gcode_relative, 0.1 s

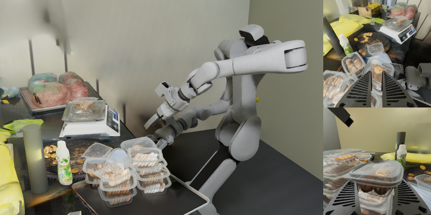R 275 55 129, 86 47 -20, 48 -88 0, 107. L 260 124 281, 43 -56 -71, -79 -61 0, 28. Base. Camera 579 1455 859, -25 -90 -34, -96 27 0

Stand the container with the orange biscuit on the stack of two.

T1 G91 G1 X-0.1 Y-0.1 Z-3.3 A0.0 B0.0 C0.0 S66.7
T2 G91 G1 X0.0 Y0.0 Z0.0 A0.0 B0.0 C0.0 S29.9
